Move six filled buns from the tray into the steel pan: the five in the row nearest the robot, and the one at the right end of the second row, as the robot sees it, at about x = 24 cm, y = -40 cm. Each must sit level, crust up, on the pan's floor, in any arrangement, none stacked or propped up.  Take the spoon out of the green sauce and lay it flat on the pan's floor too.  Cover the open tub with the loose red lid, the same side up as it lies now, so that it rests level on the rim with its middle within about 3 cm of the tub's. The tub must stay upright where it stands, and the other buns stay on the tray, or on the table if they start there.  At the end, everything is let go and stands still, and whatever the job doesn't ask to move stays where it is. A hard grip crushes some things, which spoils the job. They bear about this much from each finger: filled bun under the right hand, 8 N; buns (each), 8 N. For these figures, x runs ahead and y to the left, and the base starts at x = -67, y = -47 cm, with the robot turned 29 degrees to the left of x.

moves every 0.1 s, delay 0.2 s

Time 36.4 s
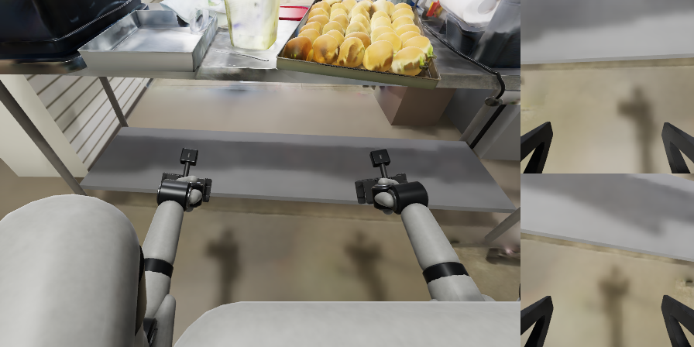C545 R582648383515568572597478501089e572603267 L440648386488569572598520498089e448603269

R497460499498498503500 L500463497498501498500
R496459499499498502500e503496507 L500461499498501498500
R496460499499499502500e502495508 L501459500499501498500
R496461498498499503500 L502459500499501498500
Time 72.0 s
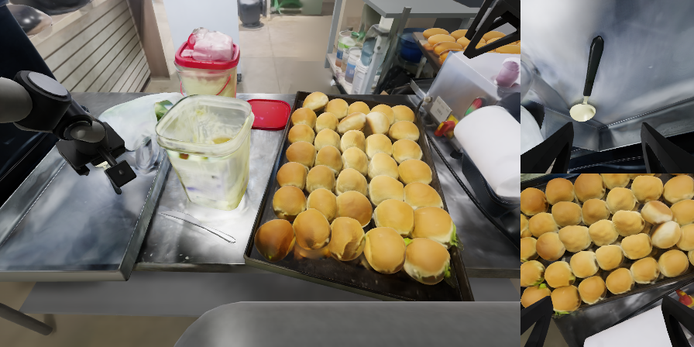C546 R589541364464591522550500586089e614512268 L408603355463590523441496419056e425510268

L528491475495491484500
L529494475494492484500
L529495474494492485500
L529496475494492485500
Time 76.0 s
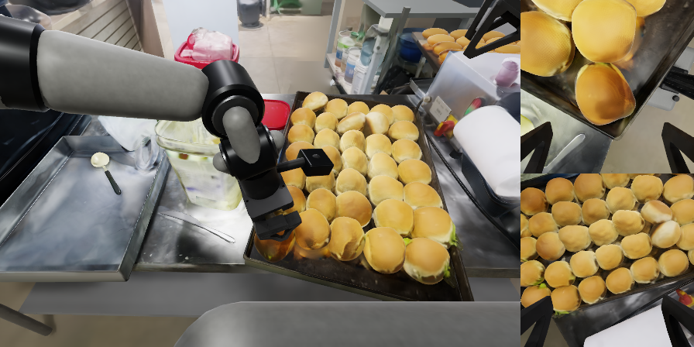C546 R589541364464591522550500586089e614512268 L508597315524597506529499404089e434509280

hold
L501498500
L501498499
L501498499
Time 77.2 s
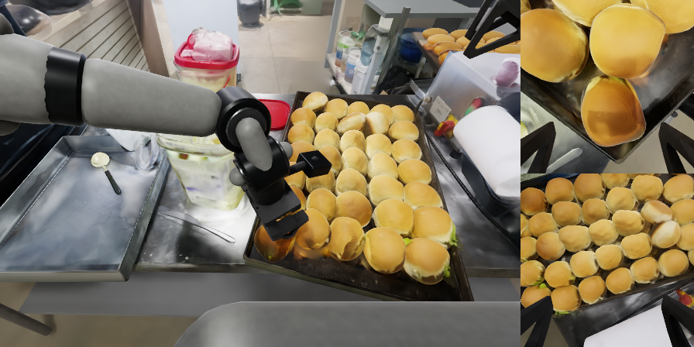C546 R589541364464591522550500586089e614512268 L510605319523596513545501411083e437515286

L501526499499501500495
L503521503501501500495
L503514500500500500495
L502506498500500499495
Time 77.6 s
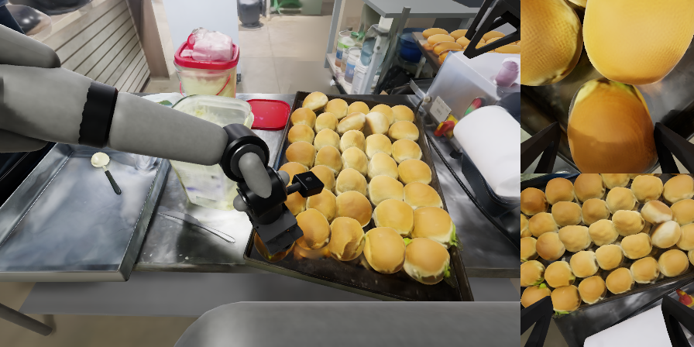C546 R589541364464591522550500586089e614512268 L510617319523597512547500412075e440519290

L500501499500500500495e503496500
L500501499500500500495e503495500
L499501499500500500495
L501498502500500499495
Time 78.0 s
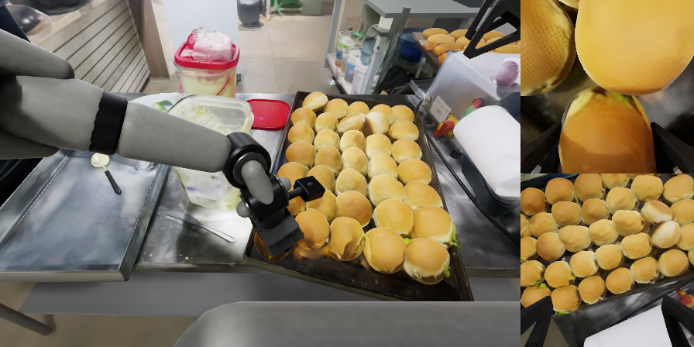C546 R589541364464591522550500586089e614512268 L511620318523597512547499412067e440521291

L500499501500500500495
L500499500500501500495
L499499501500500500495
L500499500500500500495
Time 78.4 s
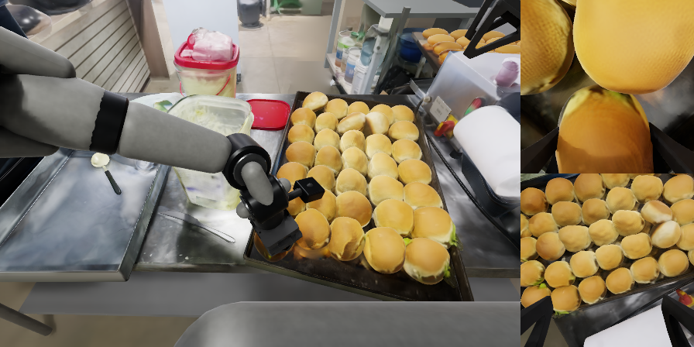C546 R589541364464591522550500586089e614512268 L511620318523597512547499412060e441520291

L500500500500500500495
L500500500500500500495
L500500500500500500495
L500500500500500500495
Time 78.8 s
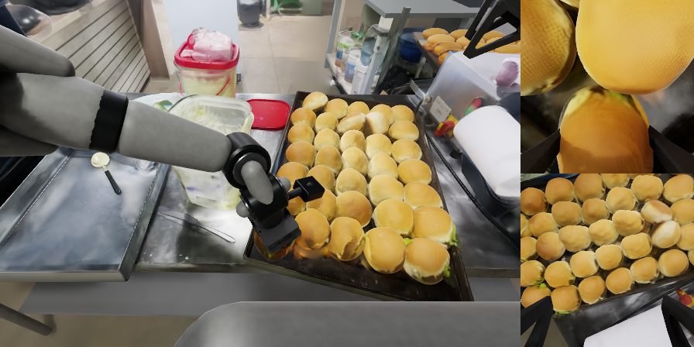C546 R589541364464591522550500586089e614512268 L511619319524596512547499412055e441520291

L500500499500500500509
L500487499
L500474499
L499464500
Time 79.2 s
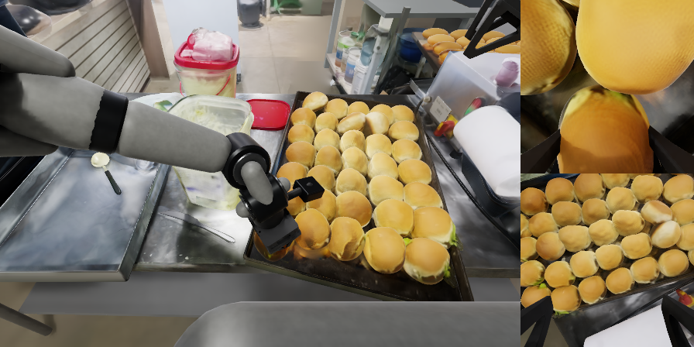C546 R589541364464591522550500586089e614512268 L511619319523596512548499412055e441519291

L500461501
L500460502e503465482
L500461500e505464481
L499473502
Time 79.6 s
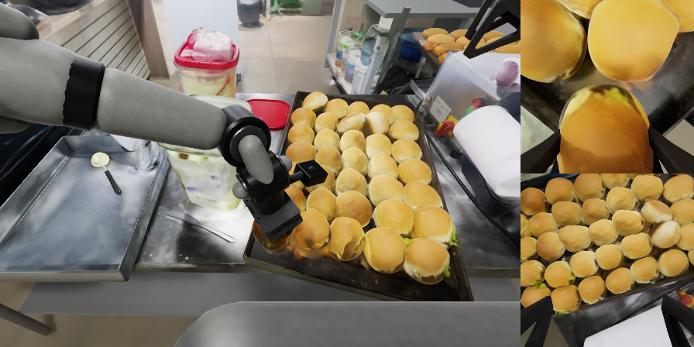C546 R589541364464591522550500586089e614512268 L510607319523597512548499412055e440512287

L500490499
L500499497
L500500497
L500499497
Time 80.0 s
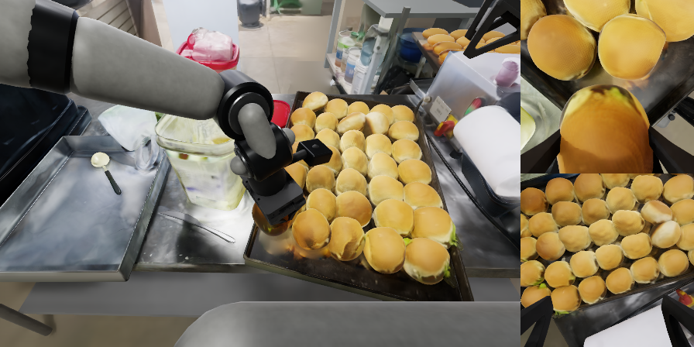C546 R589541364464591522550500586089e614512268 L510599320523596514548501412055e441504282

L500499497
L500500497
hold
hold
hold
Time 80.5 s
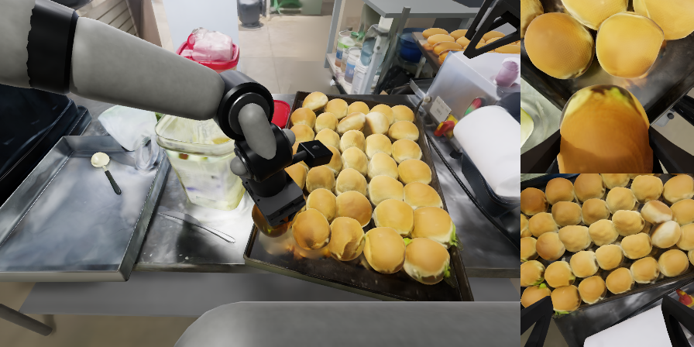C546 R589541364464591522550500586089e614512268 L510599320523596513548501412055e441503281

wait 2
L487499497
L474498494
L463497495501498501500
L461497496501497502500
L462496496
L462496496
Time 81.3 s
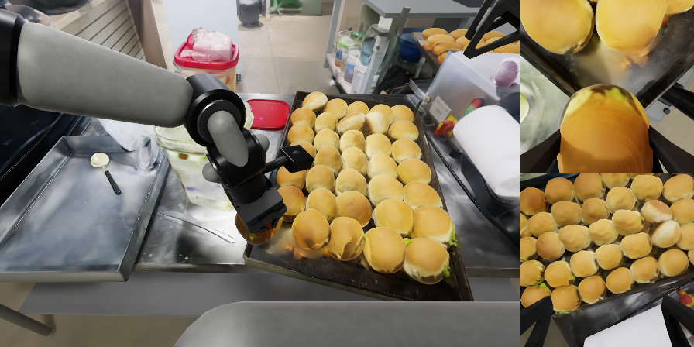C546 R589541364464591522550500586089e614512268 L501599316524597511549498413055e435502274

L462496497502498501500
L462496498502497501500
L463496499
L463496501
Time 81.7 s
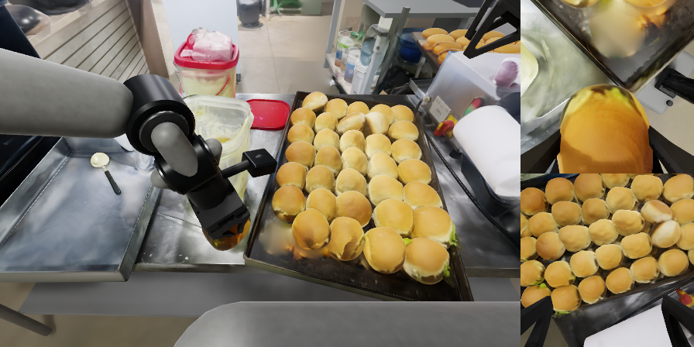C546 R589541364464591522550500586089e614512268 L486599313522597511550498414055e429501262

L464496504502498500500
L462497505502498500500
L461497508502498500500
L460496509502498500500
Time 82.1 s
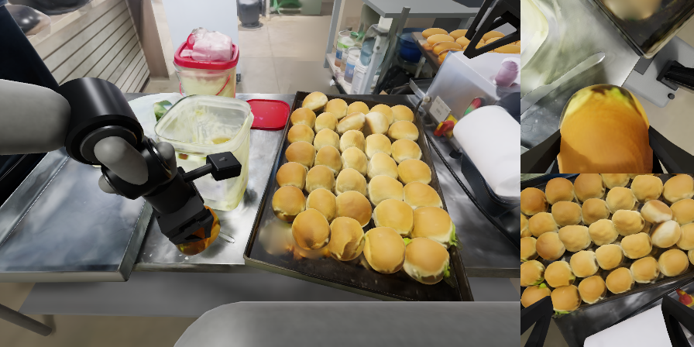C546 R589541364464591522550500586089e614512268 L473599311522597510551497414055e426500250

L462496511503498501500
L462497512502498501500
L463498513
L462498513502498501500
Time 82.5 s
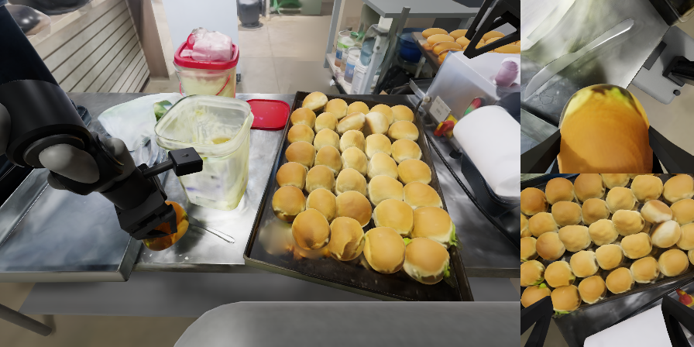C546 R589541364464591522550500586089e614512268 L459598314522597512554498416055e424501242

L462498512
L463499512
L463499513501499501500
L464499513501498500500
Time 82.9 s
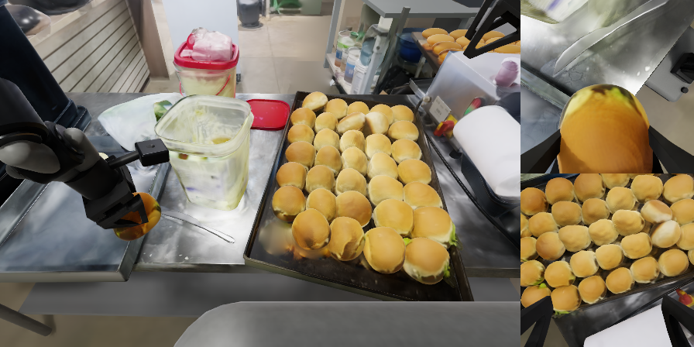C546 R589541364464591522550500586089e614512268 L445597319522597514556499417055e424501240

L464499514
L463498516501499501500
L464498516e495506508
L466499515501499501500e494506510
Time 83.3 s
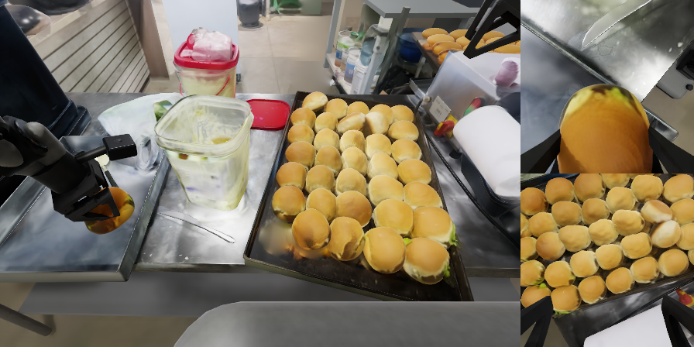C546 R589541364464591522550500586089e614512268 L430598322522597514558498419055e423502241

L465501512
L461503510
L464501513500499501500
L467497518
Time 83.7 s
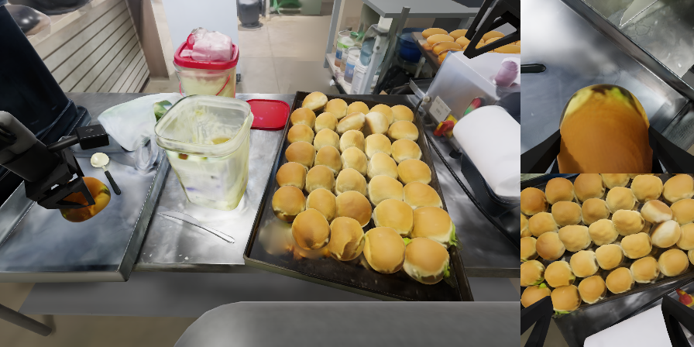C546 R589541364464591521550500586089e614512268 L417598327521597515560499420055e422504245

L467498515500500501500
L465500514500499501500
L466500514
L467500515500500501500
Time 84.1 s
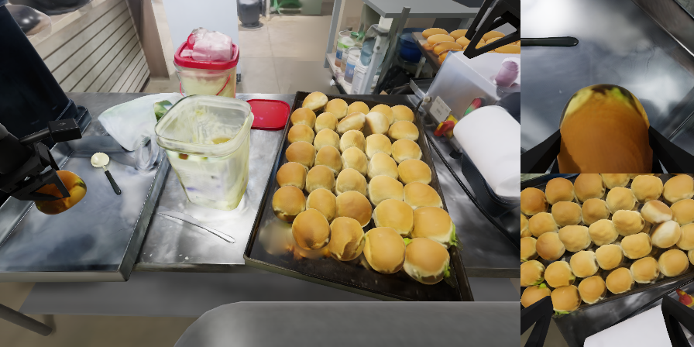C546 R589541364464591522550500586089e614512268 L403598333521597515562499422055e421506251

L467501514
L467501515500500501500
L470509513500499501500
L472517511e497523523
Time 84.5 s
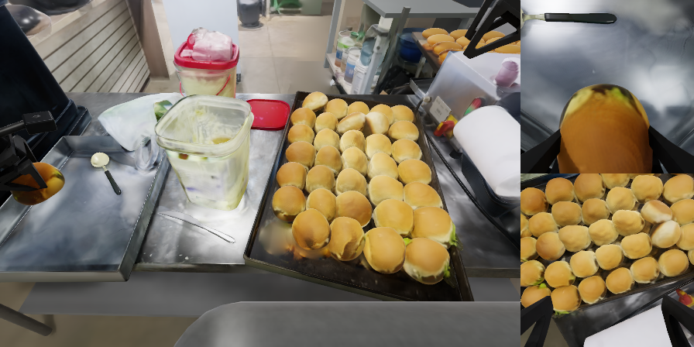C546 R589541364464591522550500586089e614512268 L389597338520597516564499423055e421511260

L484529506e497524519
L493534501
L498527498
L499519501
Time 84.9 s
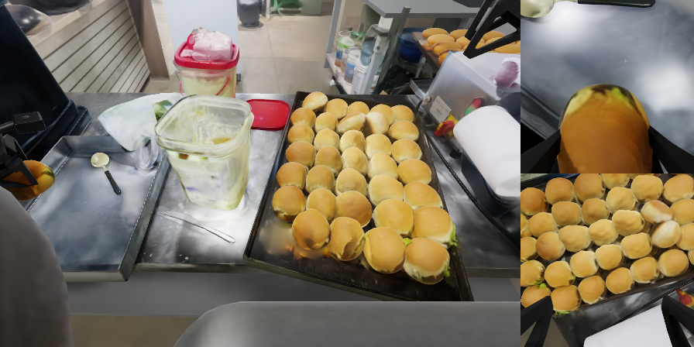C546 R589541364464591522550500586089e614512268 L380604342520597516564500424055e420518267

L499513504
L498512504
L499512503
L499508503
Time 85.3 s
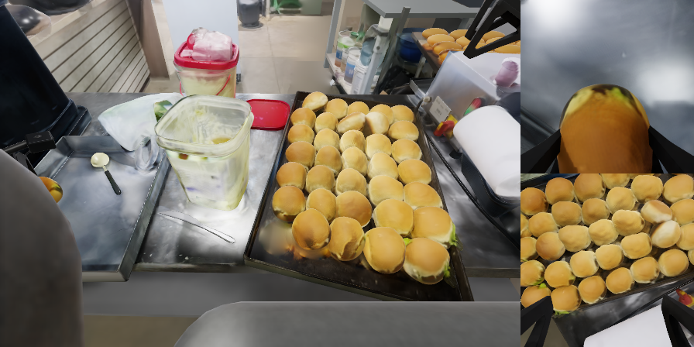C546 R589541364464591522550500586089e614512268 L380612341520597515564498423055e420522270

L500505504
L499504504
L499505503
L499506503
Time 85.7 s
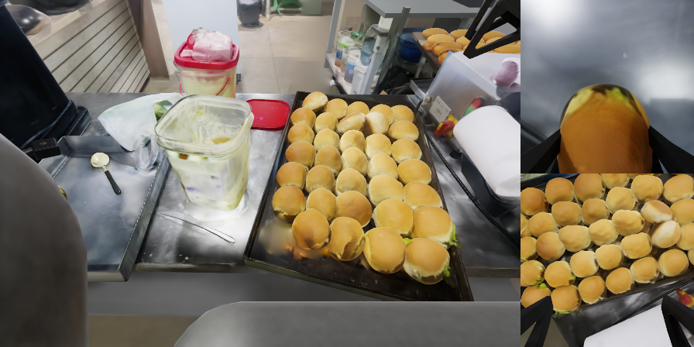C546 R589541364464591522550500586089e614512268 L380616341520597514564498423055e420525272

L499506504
L499503504
L499500504501500500517
L498498504502500501517
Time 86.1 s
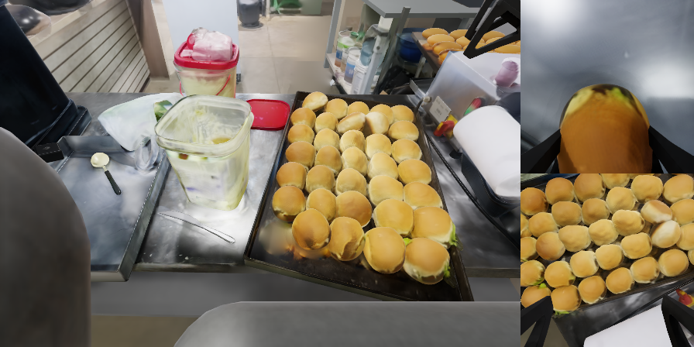C546 R589541364464591522550500586089e614512268 L380619341520597514564498423055e420526273

L499498503501501501511
L499499502
L499498502
L499499502
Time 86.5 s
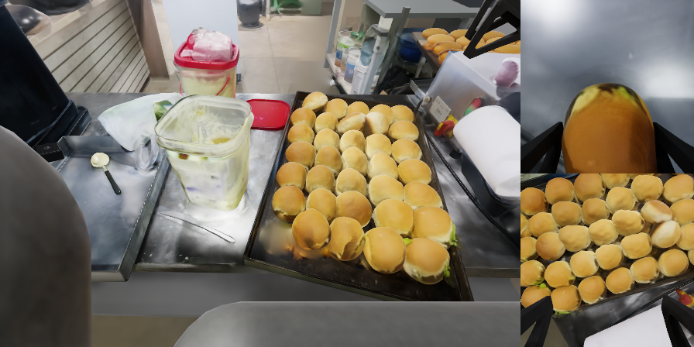C546 R589541364464591522550500586089e614512268 L380619341520597515565499424070e420527273

L499498501
L500499501
hold
hold
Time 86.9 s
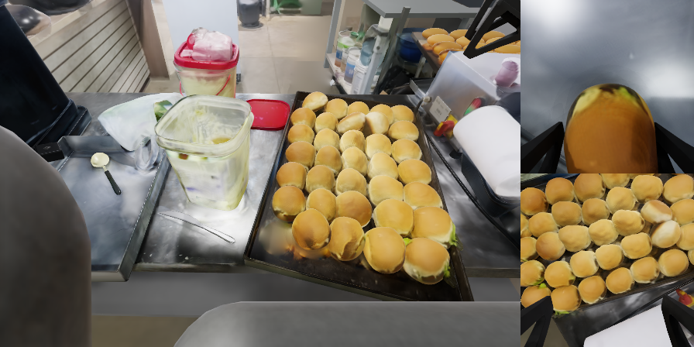C546 R589541364464591522550500586089e614512268 L379619342520597515564499423070e420526273

L500485500501500500507
L500471500501500500507
L499461500501499500511
L498459498501498500508
L507465494500500499510
L515467493500501499507
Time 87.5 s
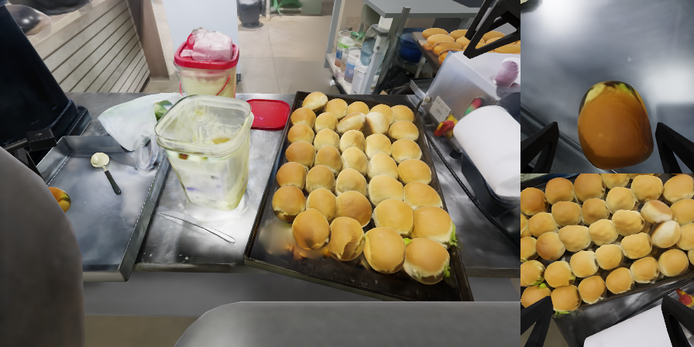C546 R589541364464591522550500586089e614512268 L380609343519597517563501423081e420521270

L525476491500501499506
L530484489500501499500
L533493487500502500500
L532496487
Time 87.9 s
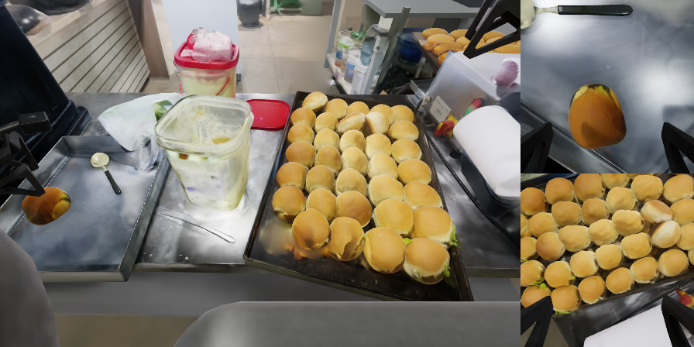C546 R589541364464591522550500586089e614512268 L387599340521597515561499421089e420513262

L533496487501501500500
L532497487501502499500
L533497486500502499500
L532498486500501500500
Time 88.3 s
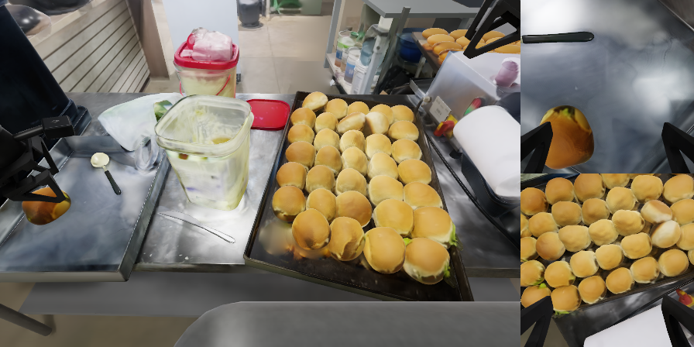C546 R589541364464591522550500586089e614512268 L401598335521597515558500419089e420508253

L534498486500502500500
L534498487
L533498486500501499500
L533499486500502499500
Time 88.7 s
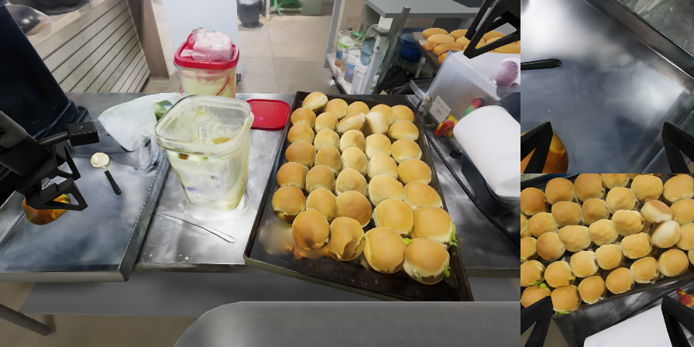C546 R589541364464591522550500586089e614512268 L414598330522597514555500416089e421505247

L533499486500502500500
L534499486500502500500
L535499486e498501489
L533499486499501499500e497501490
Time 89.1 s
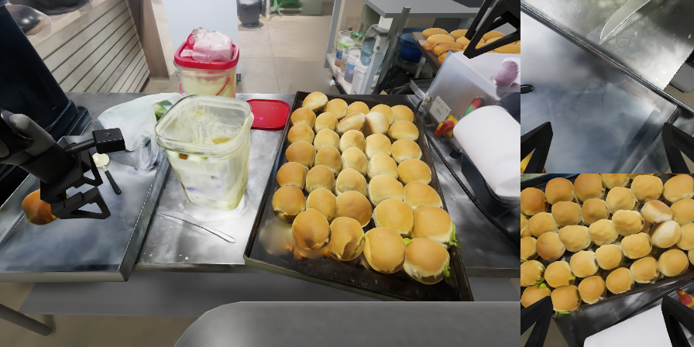C546 R589541364464591522550500586089e614512268 L428598326522597514551500414089e421504242

L532501486499502500500
L532503485499502500500
L535501486499502500500
L535501485499502500500
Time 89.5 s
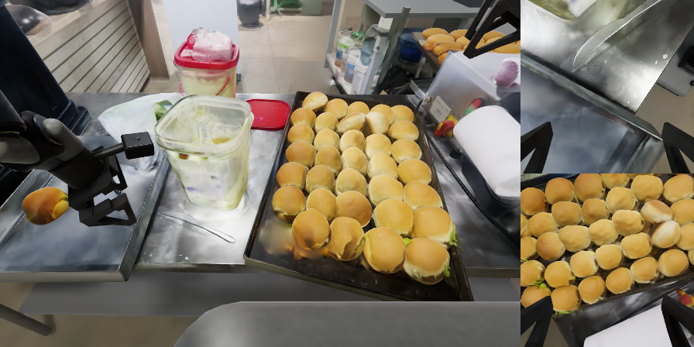C546 R589541364464591522550500586089e614512268 L442597322523596513548501412089e421504239

L535499487499503500500
L537500487499503499500
L537500488499502500500
L537501487499502500500
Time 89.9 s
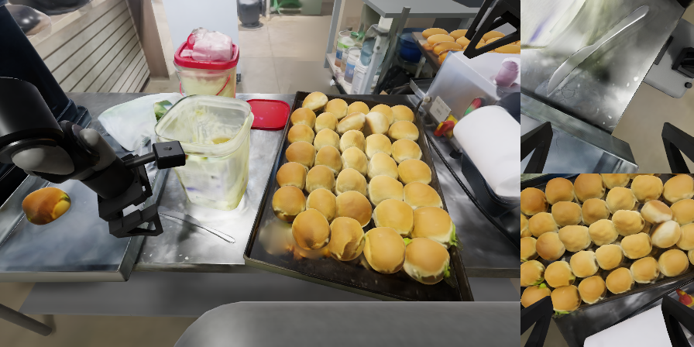C546 R589541364464591522550500586089e614512268 L455597317523596512545501411089e421504240

L537501488499503500500
L536500489499503500500
L537501490498503500500
L538500491499504500500
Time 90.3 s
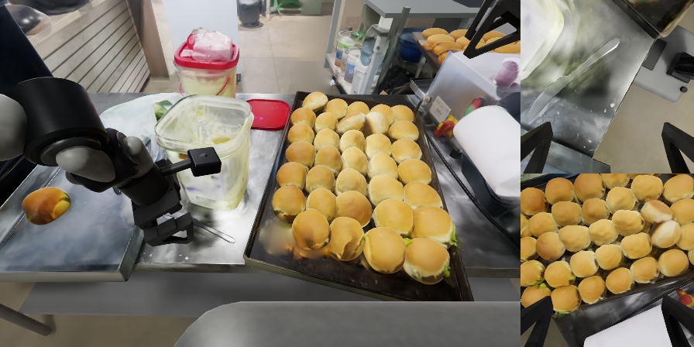C546 R589541364464591522550500586089e614512268 L469597313524596512542501409089e422504245

L538500494499504500500
L538501494498503500500
L537501500498503500500
L538501502498504500500
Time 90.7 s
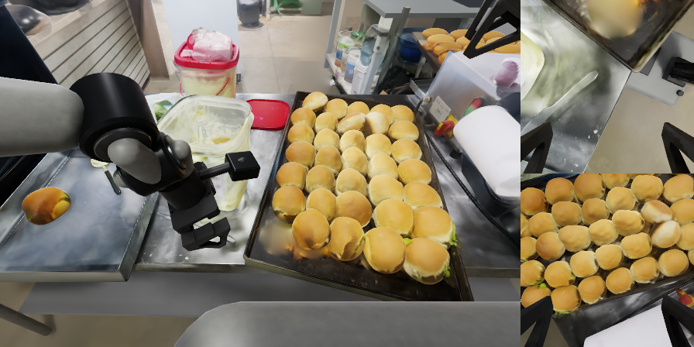C546 R589541364464591522550500586089e614512268 L483596312524596511538501408089e424504255

L536501505499503500500
L534502507499503500500
L534502506498503501500
L535502507498503501500e523504534
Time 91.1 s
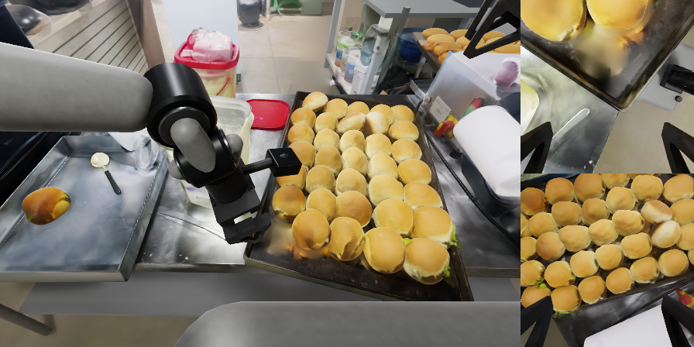C546 R589541364464591522550500586089e614512268 L498596314525596510534501406089e428506269

L535501507499503500500
L534500508499503500500
L522499504
L518501502499502501500
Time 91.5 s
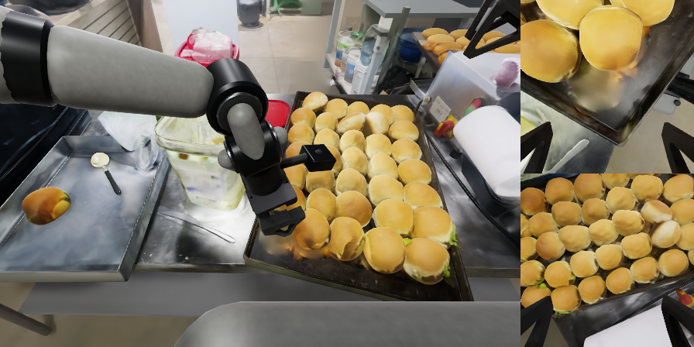C546 R589541364464591522550500586089e614512268 L511597318525596508530500405089e436508282

L517502503
L521500504499502501500
L513501500
L509501499
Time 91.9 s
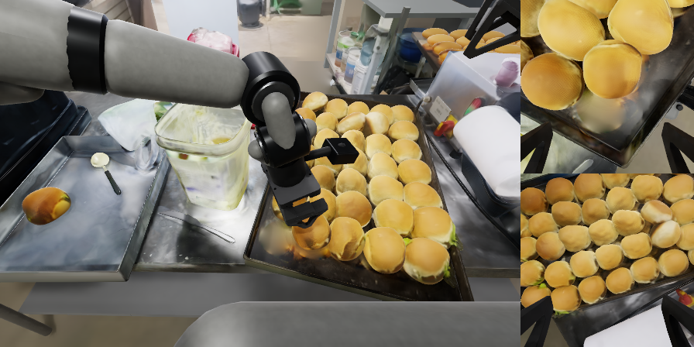C546 R589541364464591522550500586089e614512268 L520596321525596508528501404089e442510288

L508501500
L509500502
L507501500499501501500
L506501499e509495502
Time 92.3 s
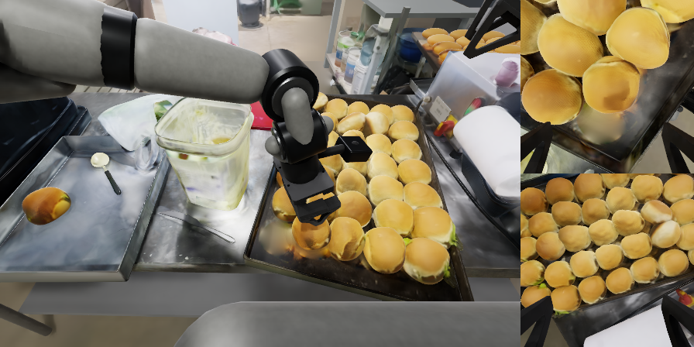C546 R589541364464591522550500586089e614512268 L524596323525596508527501404089e446511292

L506501500e509494501
L506500501
L504501498
L501501497
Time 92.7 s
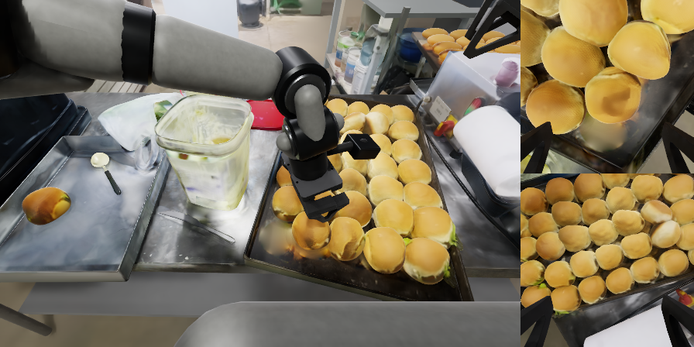C546 R589541364464591522550500586089e614512268 L527596324525596508526502403089e450511293

L500501497
L498501498
L498501498
L498501498
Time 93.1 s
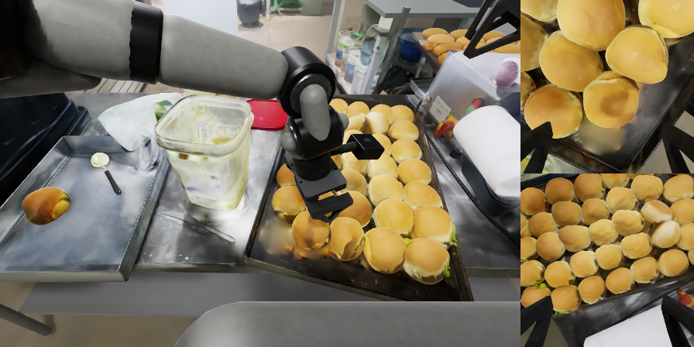C546 R589541364464591522550500586089e614512268 L529596324525596508526501403089e451511294

L498500498
L498500498
L498500499
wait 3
L499513498499501500496
L498525496
L499532497500501500495
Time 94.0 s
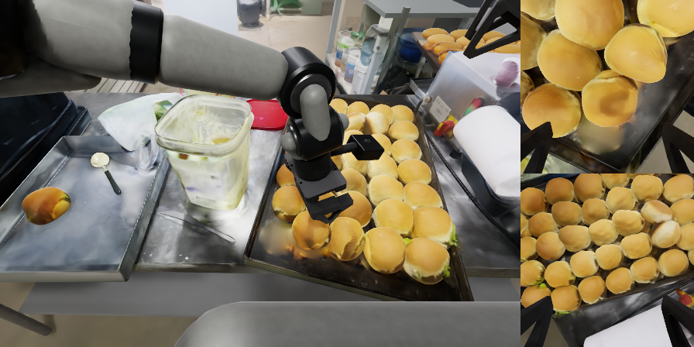C546 R589541364464591522550500586089e614512268 L528597324525597507526500403089e451511294

L501533496499501499495
L502531499500501499495
L502530499500501500495
L503526499500501500495
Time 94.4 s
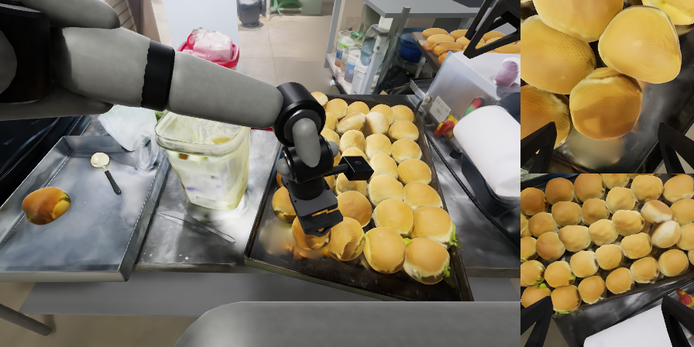C546 R589541364464591522550500586089e614512268 L527608322525597505525499403082e451517297

L504523499501500499495
L502513500501500499495
L502505499500501499495
L502500501500501499495
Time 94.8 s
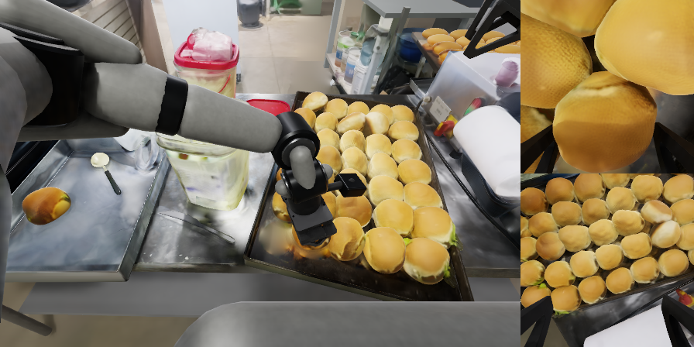C546 R589541364464591522550500586089e614512268 L527618322524597505525499403074e453523299

L502499502501500499495
L502499502501500500495
L502499501500500500495
L502499500500500500495
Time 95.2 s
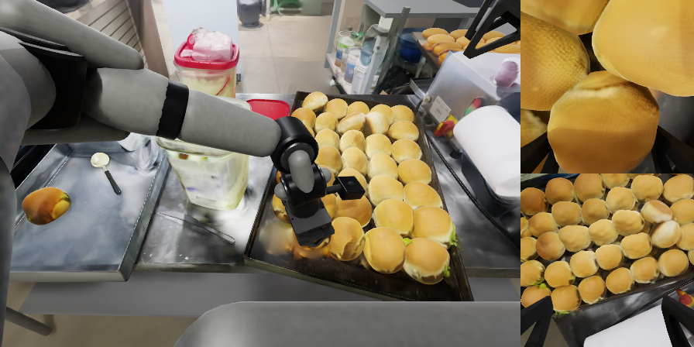C546 R589541364464591522550500586089e614512268 L527619322524597505525499403066e453524299

L501499500500500500495
L501499499500500500495
L501500499500500500495
L500500500500500500495
